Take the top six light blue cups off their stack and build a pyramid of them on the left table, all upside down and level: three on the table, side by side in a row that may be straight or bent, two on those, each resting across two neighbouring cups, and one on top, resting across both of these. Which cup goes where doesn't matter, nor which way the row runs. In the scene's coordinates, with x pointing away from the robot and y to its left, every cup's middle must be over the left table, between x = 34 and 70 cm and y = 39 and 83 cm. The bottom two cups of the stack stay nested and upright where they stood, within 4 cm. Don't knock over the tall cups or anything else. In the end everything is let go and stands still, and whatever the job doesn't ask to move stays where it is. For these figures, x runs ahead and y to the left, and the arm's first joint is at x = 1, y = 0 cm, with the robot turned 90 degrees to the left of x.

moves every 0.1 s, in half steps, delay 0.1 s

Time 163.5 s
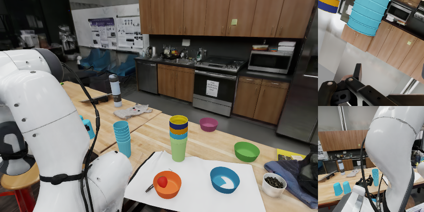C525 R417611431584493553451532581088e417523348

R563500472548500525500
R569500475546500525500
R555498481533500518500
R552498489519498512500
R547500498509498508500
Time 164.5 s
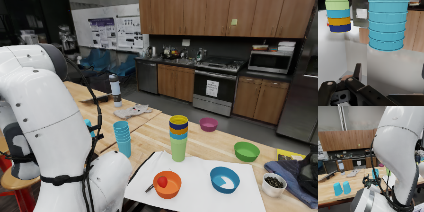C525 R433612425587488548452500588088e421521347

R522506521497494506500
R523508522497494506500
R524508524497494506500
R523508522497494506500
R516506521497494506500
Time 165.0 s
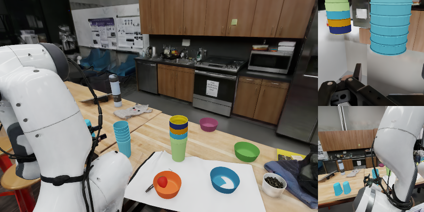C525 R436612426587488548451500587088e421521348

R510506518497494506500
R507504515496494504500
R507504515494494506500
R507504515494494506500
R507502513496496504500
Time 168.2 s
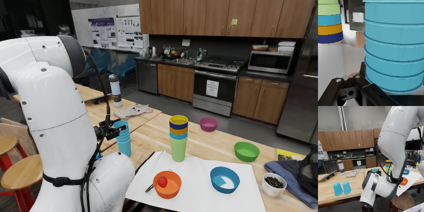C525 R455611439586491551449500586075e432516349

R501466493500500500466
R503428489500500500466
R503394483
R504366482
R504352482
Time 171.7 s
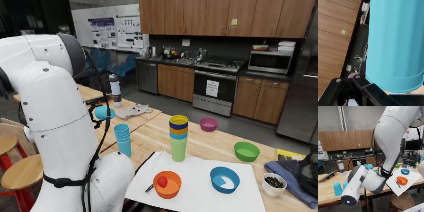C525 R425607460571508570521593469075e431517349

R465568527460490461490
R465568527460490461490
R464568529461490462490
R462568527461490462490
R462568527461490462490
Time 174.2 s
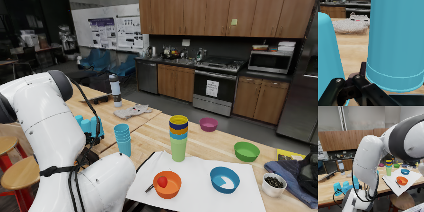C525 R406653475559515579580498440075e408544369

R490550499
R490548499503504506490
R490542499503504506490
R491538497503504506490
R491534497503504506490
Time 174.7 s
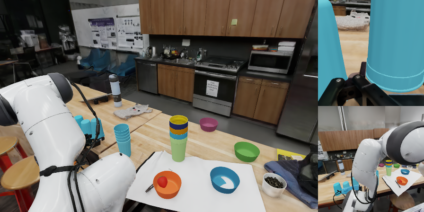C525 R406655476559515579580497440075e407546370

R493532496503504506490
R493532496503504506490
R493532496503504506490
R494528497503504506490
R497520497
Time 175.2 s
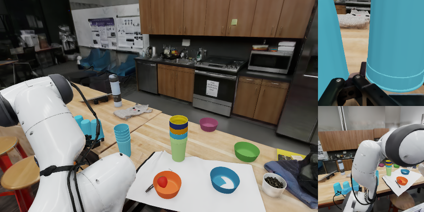C525 R405659475559516579580499440075e406547370

R500510497
hold
R501494499
R503494497501500499514
R503494497501500499508
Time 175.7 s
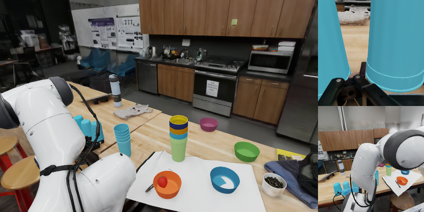C525 R405660476560517578579500439078e406549371

R503494497501500499508
R503496497
R494490489
R488484480
R480478469
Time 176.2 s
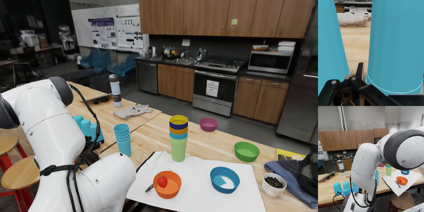C525 R404659475560516578579500439082e406549370

R475468462
R468456450
R465446441
R459426424497498497506
R459410413497498497506
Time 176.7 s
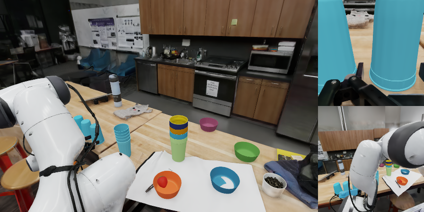C525 R398655468561515578579502438084e406545367

R469386406497500494500
R482370404497502494500
R506358414497504494500
R526350425496504496500
R547350431496504496500
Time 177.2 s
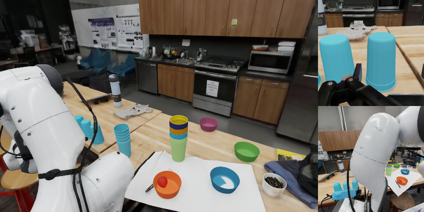C525 R393631453564512576576502435088e412531355

R561354434496504496500
R578370423496502496500
R588386410496502496500
R589422405496502496500
R586450405
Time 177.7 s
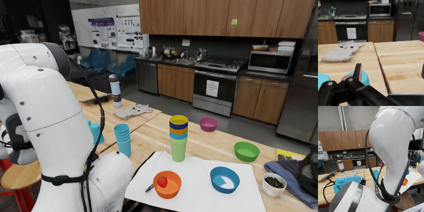C525 R404611443568510573573502432088e425519346

R582472410496500496500
R560484433
R560492436
R563498433499500501500
R573500425
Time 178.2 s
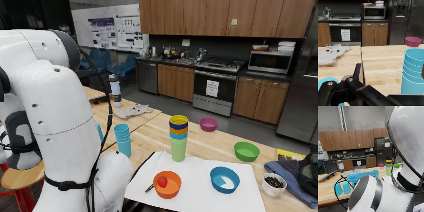C525 R418608430570509571572499430088e436512338

R554498438
R562502448501498501500
R566506458
R570512462501500501500
R556508474
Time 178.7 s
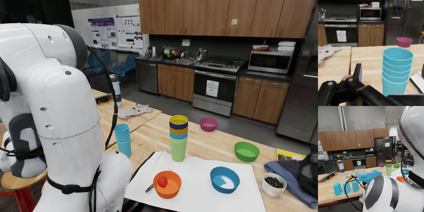C525 R427610423570507571571499429088e441510335

R551508491
R544508504
R541510512
R537512514499496504500
R531514514497496506500
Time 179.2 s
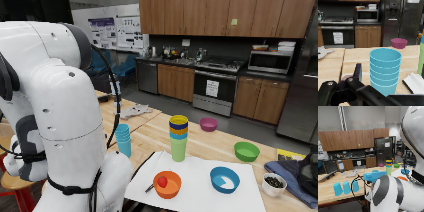C525 R435611422572505569570499428088e443510334

R521512510496494507500
R517514511496494507500
R516514513496494507500
R517514517496494507500
R517516517496494507500
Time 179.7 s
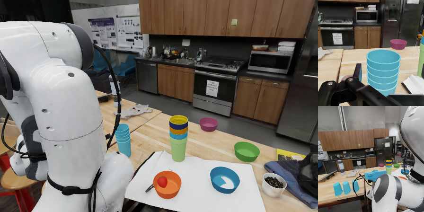C525 R438612424572505570570499428088e444510335

R514514514496496507500
R510514510496496507500
R506512506496494507500
R503512506496494507500
R504512504496494507500
R504512504497494506500
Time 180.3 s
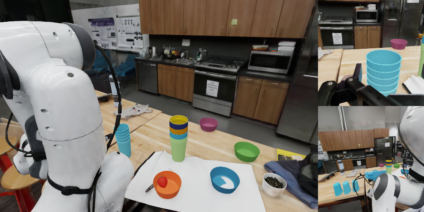C525 R439613425571506570570499429088e445510335

R506508503497496506500
R504502501
hold
hold
hold
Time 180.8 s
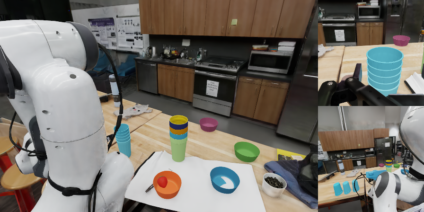C525 R440613425570509571571501430088e446509334

hold
hold
hold
R506504508
R513506518
R530508535
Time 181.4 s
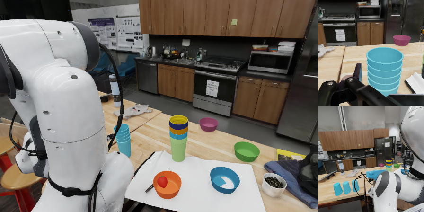C525 R441613426569509571572501430088e448509334

R546512550
R555514556
R559514557
R550514549
R542514543
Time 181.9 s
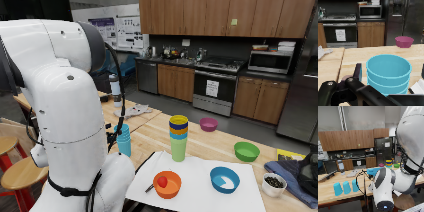C525 R450614435569509571572501430088e449509336

R527512535
R519510529
R509508523
R503508517
R500508514
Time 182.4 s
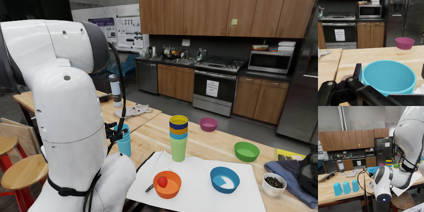C525 R453615438569510572572500430088e450509337

R500506514
R500506514
R500506514
R499506513501502499460
R499506510501502499460
R499504504501500499460
R499502501500500500464
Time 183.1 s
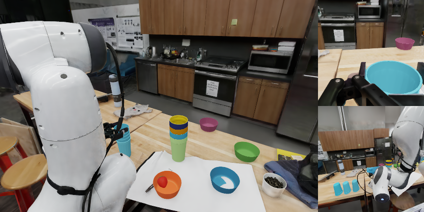C525 R454616440570509571571500430075e448510339

R500486494500500500466
R501470490500500500466
R503434483500500500466
R504398479
R505358477
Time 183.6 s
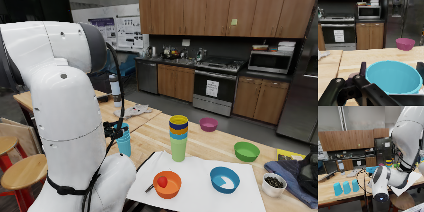C525 R453612441570509571571501430075e452509336

R510332473
R504326470497504500490
R497330469497508500490
R470376476496510499490
R445418488496512499490
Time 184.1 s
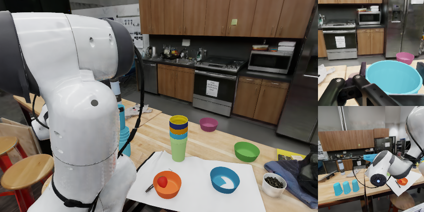C525 R449582441571508570570503429075e464508323

R425454497494512497490
R438478498494510494490
R432500504493512493490
R427514507493514493490
R415520510494514494490
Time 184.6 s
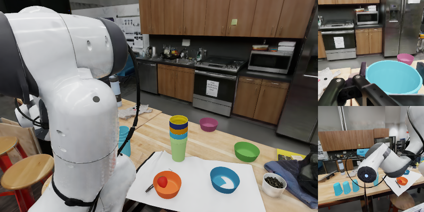C525 R437580443573510567567502426075e459508326

R434512505497512494490
R450534499497514494490
R470558493499516496490
R476576490500516497490
R481554488501512496490
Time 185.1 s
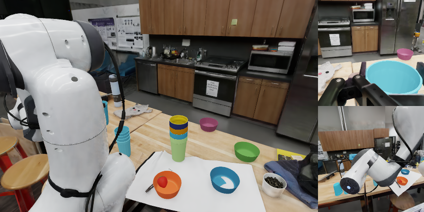C525 R430588446576510564564501423075e447509335

R486558486501512496490
R491562483501514496490
R494572483501516499490
R494552483501512499490
R494558486501512496490
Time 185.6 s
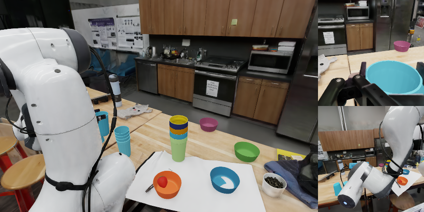C525 R428604446579510560560500420075e435514344

R496564485500512497490
R497576486501514499490
R496556487501512499490
R496560490501508499490
R496566490501506499490
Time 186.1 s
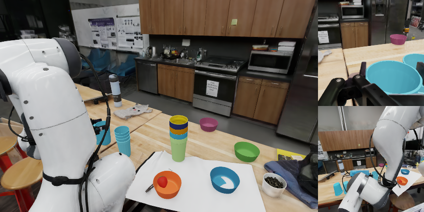C525 R428616445582509557557500418075e427519350

R497560489
R498562490
R497564492
R497554492499506501490
R497544492499506501490
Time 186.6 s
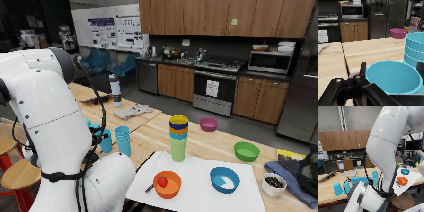C525 R428630445582508557557500418075e420525356

R497522492499506501490
R497506492
R497502492
R498502490
R498502490499504501514
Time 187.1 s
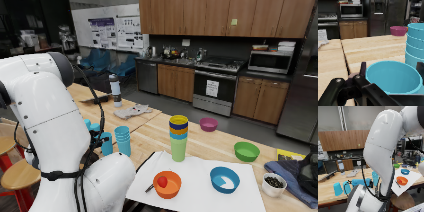C525 R428632445582508556556500417075e418527358

R498502490499504501514
R498508490499502501514
R497510494499500499507
R497522497
R497530500
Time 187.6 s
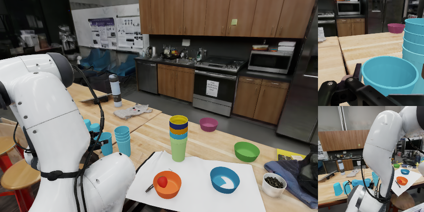C525 R428635444583510555555499417088e417528358

R499524501
R499524501
R499522504
R499520504
R499518504
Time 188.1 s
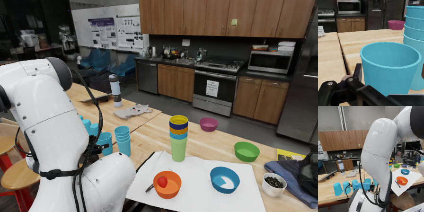C525 R428642443583509555555499417088e414532361

R499514504
R500508503
R500506503
R500506503
R500508503
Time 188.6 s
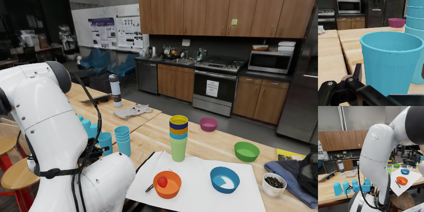C525 R428645443583509555555499417088e412534362

R500504503
hold
R500494503
R500492503
R500492503
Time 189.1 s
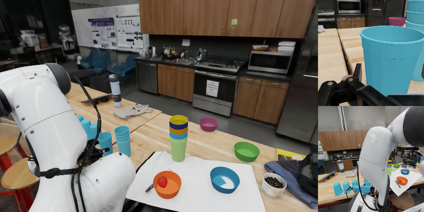C525 R428646444583509555555499417088e411536363

R501492501
R501492501
R500492500
R500492500
R500492500
R500492500500500500460
R501492499500500500460
R501492499500500500460
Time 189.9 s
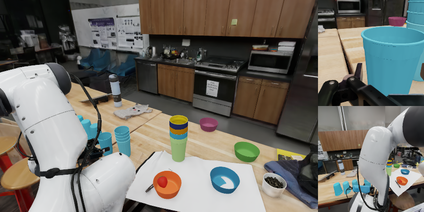C525 R428646444583509555555500417076e411535363

R501494499501500499464
R501482499500500500473
R503468497500500500477
R503436497499500499477
R503410497499500499477
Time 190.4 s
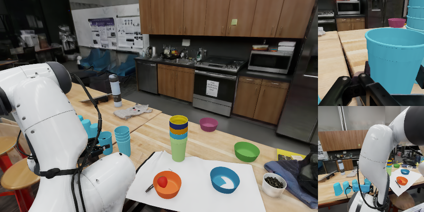C525 R428640444584508554554502416064e414532360

R503392494503498503490
R503384494507498507490
R504394493520496514490
R504406493529494519490
R503422491539494524490
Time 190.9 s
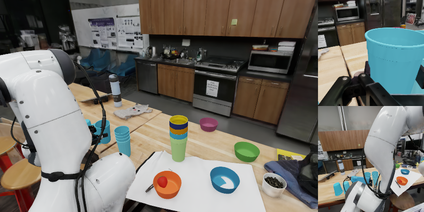C525 R428622445584508554553513416064e422524355

R501432490544494526490
R500438492546494528490
R497440492546492528490
R496438493547492529490
R496438493547492529490
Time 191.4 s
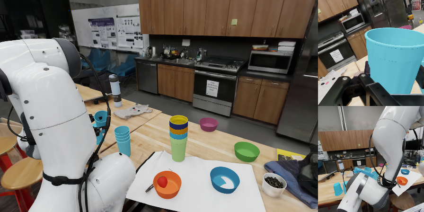C525 R428610445582507557549546426064e430517348

R491438497547492529490
R489438500547492529490
R480442506546492530490
R475446512546492530490
R466454520546492530490
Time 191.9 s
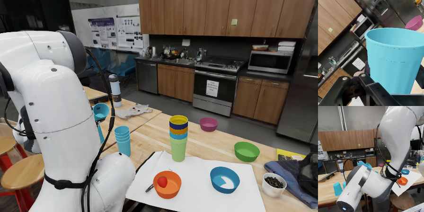C525 R427598446579505561538575445064e435514344

R461460526546492530490
R454470536546494530490
R448478542544494532490
R443488547544494532490
R438498552544494532490
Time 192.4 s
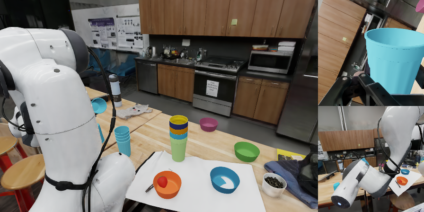C525 R422590451576503564521594471064e436513343

R433508555544492532490
R431514556543492531490
R432518559541492532490
R430518560541492532490
R430518560542490535490
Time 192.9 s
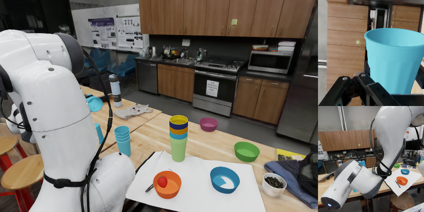C525 R414588459574500567500600500064e431516346

R430516563542490535490
R432518562542490535490
R433518563540490533490
R434520565539490535490
R434520565539490535490
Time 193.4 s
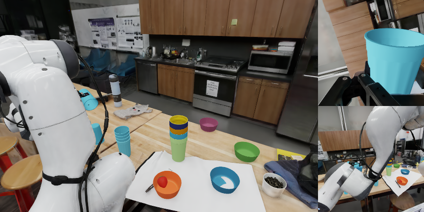C525 R405588467572498570477593527064e426520351

R436520566539488535490
R436520569539488535490
R439520569539488535490
R439520569537490536490
R439522569537488536490
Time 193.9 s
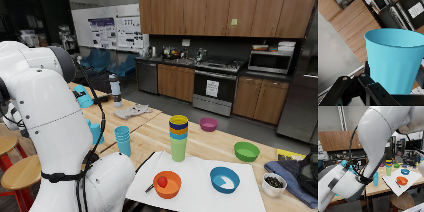C525 R395587476569496573452572550064e420525355

R436522569537488536490
R436522569537488536490
R434522567537488536490
R434526567537488536490
R434528567537486536490
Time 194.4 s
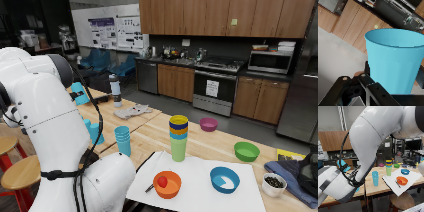C525 R388587483566495575436546561064e415530360

R437540565537486536490
R441550560537486536490
R447568552537486536490
R451584545536486535490
R458598537527488526490
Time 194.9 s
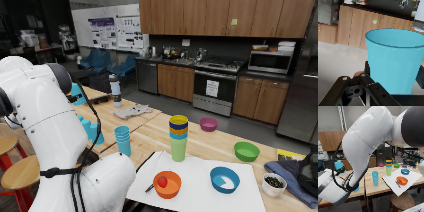C525 R381595490564492577424509564064e410539365

R464602532519490518490
R468584527510490510490
R471574524506492503490
R473562522503492500490
R473552519501494499490
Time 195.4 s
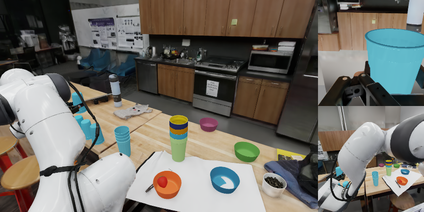C525 R379607492563492577422500563064e406546368

R475550517500494497490
R476548516500494497490
R479546516500494497490
R479540516500494497490
R480538514499494496490
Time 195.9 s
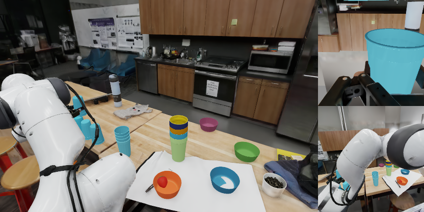C525 R379612493563491578422499563064e404549369

R480538514499494496490
R479540513499494496490
R479538513499494496490
R480532512500494497490
R480526512
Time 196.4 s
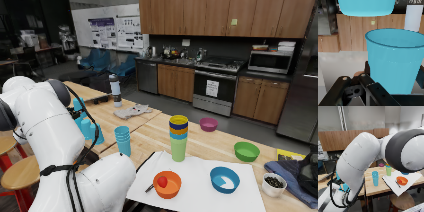C525 R379615493562491578422499563064e404551370

R480522512
R480520512499494496490
R480522512499496496490
R483520512
R487514507
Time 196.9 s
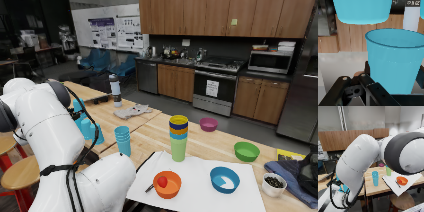C525 R377617494561491578421499562064e403553371

R492504506
R493498502
R496494499
R497494497
R500496497
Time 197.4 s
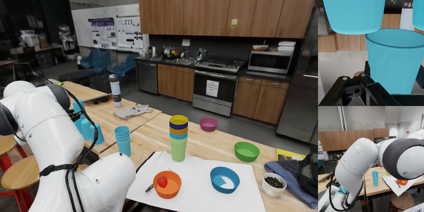C525 R376618495561490579421500561064e402555371

R503498497
R504500496
R504500496
R504500496
R504500496
R504500496
R504500496
R504500496
R504500496
R504500496
R503500497
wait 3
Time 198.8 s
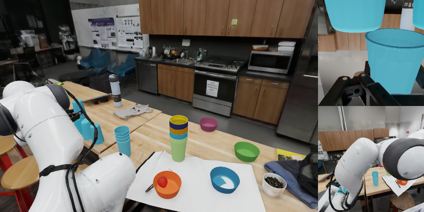C525 R376618495561491579421501561064e402554371

hold
hold
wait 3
R497506497
R497510494
R497512494
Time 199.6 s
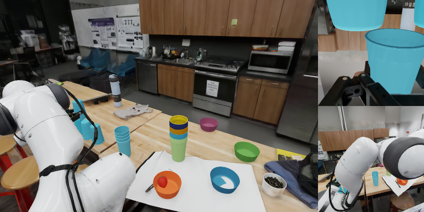C525 R376618494561491579421501561064e402554371

R497514494
R497512494
R497510497
R499508499501500501525
R497506500503500503525
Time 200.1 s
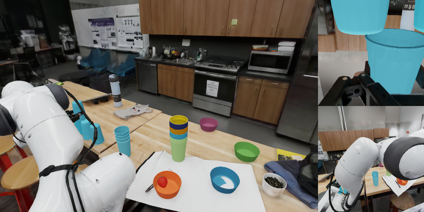C525 R376619493561491579421502561064e402554370

R499506501503500503525
R499506501503500503517
R490502490503500503508
R483498480
R476490468
